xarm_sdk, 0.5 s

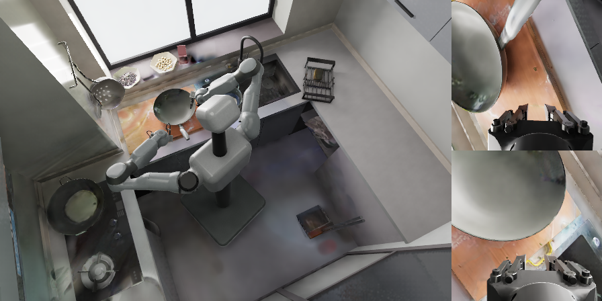R 511 -275 161, 42 -18 -89, 48 -79 39, 33. L 488 96 162, 48 -21 -85, -58 65 -49, 29. Camera -395 335 1776, 28 -27 -92, -69 -72 0
right.set_servo_cartesian([511.0, -274.5, 160.5, 156.4, -14.0, 37.2])
right.set_gripper_position(317)
left.set_servo_cartesian([487.5, 96.2, 161.6, -150.3, 11.2, -132.2])
left.set_gripper_position(278)

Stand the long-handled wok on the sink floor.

right.set_servo_cartesian([489.7, -148.6, 168.7, 150.0, 3.6, 73.2])
right.set_gripper_position(328)
left.set_servo_cartesian([427.2, 219.9, 205.4, -150.3, 11.1, -132.2])
left.set_gripper_position(288)
